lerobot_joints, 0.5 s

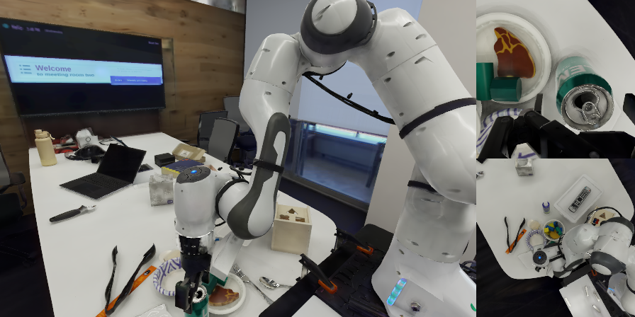R joints 13 39 24 -131 -49 160 49, 356 342 109, 0 0 -100, -50 87 0, 87. Camera -34 567 641, 71 -63 -33, -66 -75 3
{"j1.pos": 13.0, "j2.pos": 38.9, "j3.pos": 23.7, "j4.pos": -130.6, "j5.pos": -49.4, "j6.pos": 160.3, "j7.pos": 48.7, "grip.pos": 100}

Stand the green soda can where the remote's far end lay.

{"j1.pos": 14.2, "j2.pos": 40.6, "j3.pos": 22.3, "j4.pos": -129.5, "j5.pos": -50.6, "j6.pos": 161.2, "j7.pos": 49.8, "grip.pos": 100}
